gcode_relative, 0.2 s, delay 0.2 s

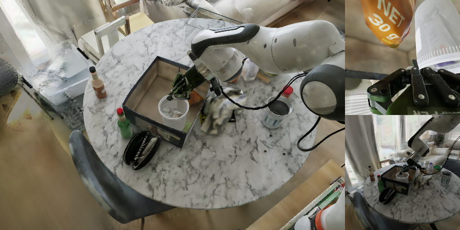R 676 114 130, 26 67 -70, -90 43 8, 7. Camera 134 481 1003, 45 -31 -84, -57 -82 0

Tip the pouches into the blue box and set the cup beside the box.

G91 G1 X3.9 Y0.5 Z43.2 A-3.3 B1.5 C2.5 S0.0
